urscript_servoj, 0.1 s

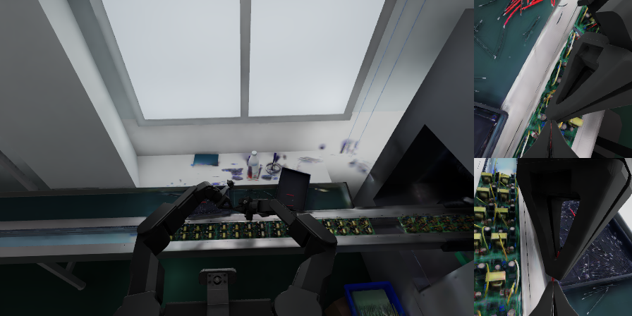R joints -58 28 71 -61 -34 43 -4, 547 -47 92, 25 87 -42, 96 -17 22, 0. L joints 66 -11 -73 45 91 -32 -66, 551 -25 107, -11 -62 -77, -81 -40 44, 0. Camera -109 -54 1141, 70 -1 -72, -3 -100 -2
servoj([-1.0076, 0.4940, 1.2348, -1.0621, -0.5924, 0.7572, -0.0675]) # right
rq_move(255) # right
servoj([1.1561, -0.1984, -1.2766, 0.7939, 1.5868, -0.5518, -1.1518]) # left
rq_move(254) # left

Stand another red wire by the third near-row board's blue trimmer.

rq_move(219) # right
servoj([1.1561, -0.1984, -1.2766, 0.7939, 1.5868, -0.5546, -1.1518]) # left
rq_move(255) # left
